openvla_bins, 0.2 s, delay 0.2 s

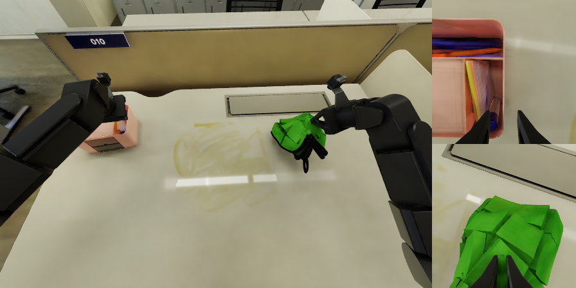R 307 -73 505, -24 -3 97, 91 -34 21, 9. L -324 -91 561, -7 18 98, 98 -17 10, 25. Base. Camera 581, 0 -50 -87

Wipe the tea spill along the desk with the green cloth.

82 126 131 127 124 123 0 128 128 128 128 128 128 66 128 128 128
